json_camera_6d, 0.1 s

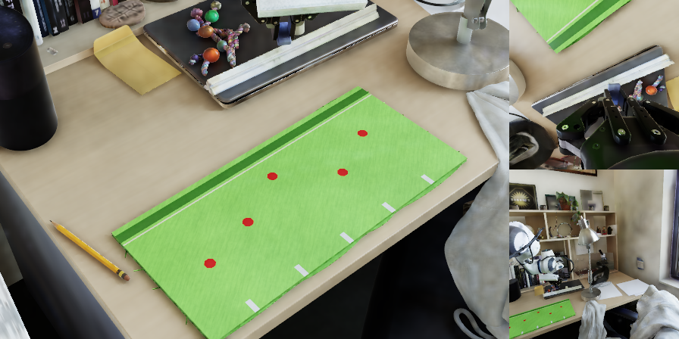R 42 -206 1056, -5 48 88, -99 10 -10, 20. Camera 701, -1 -70 -71
{"arm": {"position": [0.042, -0.206, 1.056], "rotation": [0.133, 0.874, -0.467, -0.990, 0.095, -0.103], "gripper": 0.020}}

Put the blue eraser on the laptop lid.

{"arm": {"position": [0.030, -0.231, 1.089], "rotation": [0.124, 0.881, -0.457, -0.991, 0.088, -0.099], "gripper": 0.000}}
